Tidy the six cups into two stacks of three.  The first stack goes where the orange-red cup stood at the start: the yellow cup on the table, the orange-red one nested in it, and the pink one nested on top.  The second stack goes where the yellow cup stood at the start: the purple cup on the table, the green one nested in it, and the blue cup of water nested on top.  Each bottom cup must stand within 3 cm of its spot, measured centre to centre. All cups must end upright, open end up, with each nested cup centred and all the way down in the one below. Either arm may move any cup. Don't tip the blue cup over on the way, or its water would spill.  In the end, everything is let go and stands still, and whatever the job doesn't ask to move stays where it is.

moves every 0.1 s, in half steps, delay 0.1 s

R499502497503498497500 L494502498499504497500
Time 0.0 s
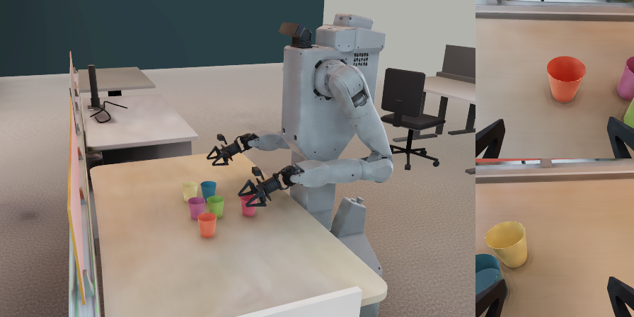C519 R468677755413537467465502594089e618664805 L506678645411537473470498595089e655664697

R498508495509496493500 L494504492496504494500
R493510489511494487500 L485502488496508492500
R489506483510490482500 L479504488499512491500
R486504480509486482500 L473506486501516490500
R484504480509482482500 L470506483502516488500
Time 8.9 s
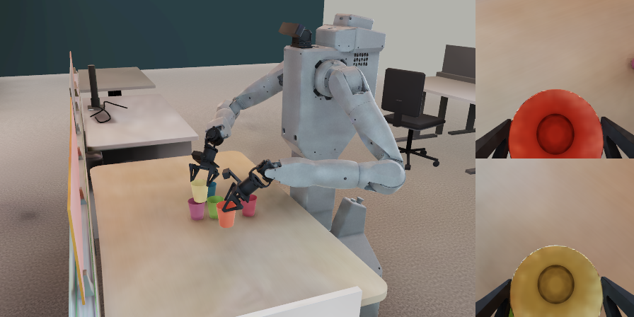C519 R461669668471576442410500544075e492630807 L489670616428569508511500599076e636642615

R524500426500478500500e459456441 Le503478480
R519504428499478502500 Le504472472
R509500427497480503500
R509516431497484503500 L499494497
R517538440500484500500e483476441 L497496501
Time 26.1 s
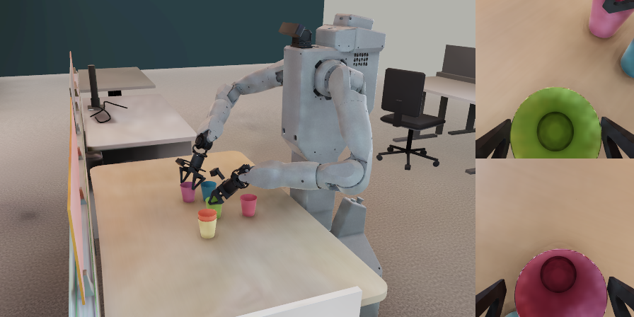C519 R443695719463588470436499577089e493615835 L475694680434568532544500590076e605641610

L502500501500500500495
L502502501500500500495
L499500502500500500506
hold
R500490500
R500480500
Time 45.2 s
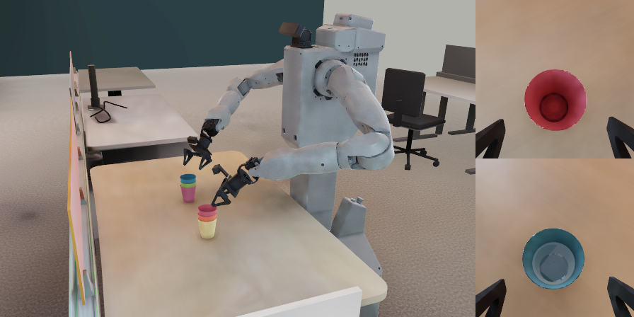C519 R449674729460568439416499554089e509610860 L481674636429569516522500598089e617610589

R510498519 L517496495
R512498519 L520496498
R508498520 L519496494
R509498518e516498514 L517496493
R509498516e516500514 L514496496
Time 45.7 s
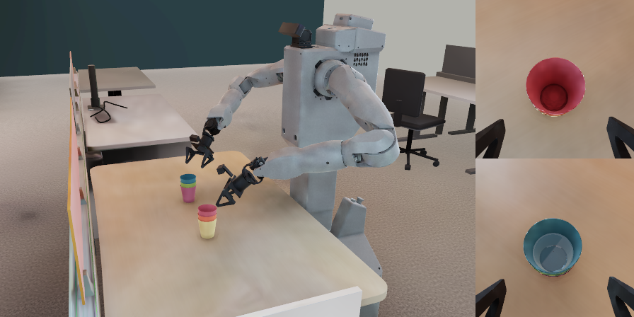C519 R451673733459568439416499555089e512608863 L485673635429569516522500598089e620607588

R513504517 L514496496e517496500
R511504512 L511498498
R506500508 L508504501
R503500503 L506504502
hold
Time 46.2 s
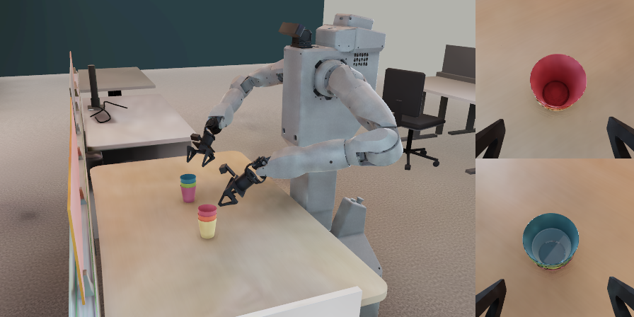C519 R452673735459568439416499555089e513607865 L486672634429568515521500598089e622607588

hold
hold
hold
hold
hold
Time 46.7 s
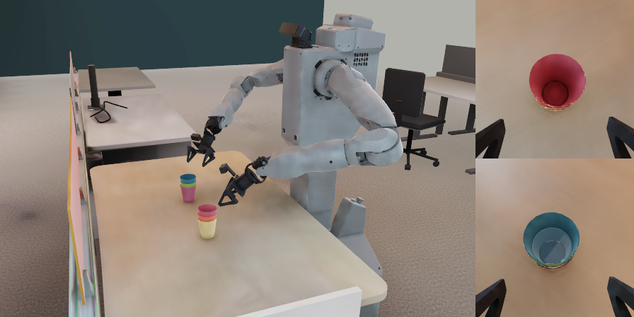C519 R452673735459568439416499555089e513607865 L486672635429568515521500598089e622607588

hold
hold
hold
hold
hold
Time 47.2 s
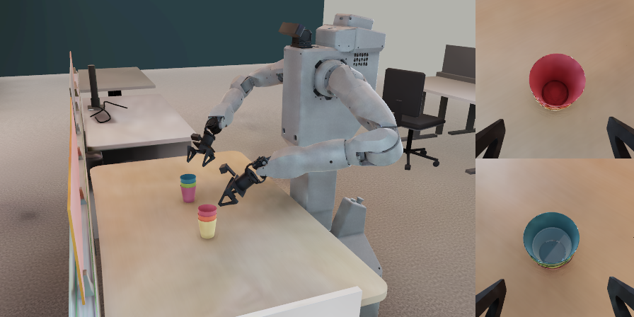C519 R452673735459568439416499555089e514607865 L486672635429568515521500598089e622607588

hold
hold
hold
hold
hold
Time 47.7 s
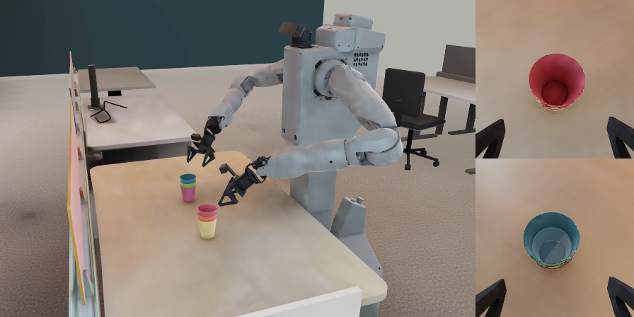C519 R452673735459568439416499555089e514607865 L486672635429568515521500598089e622607588

done
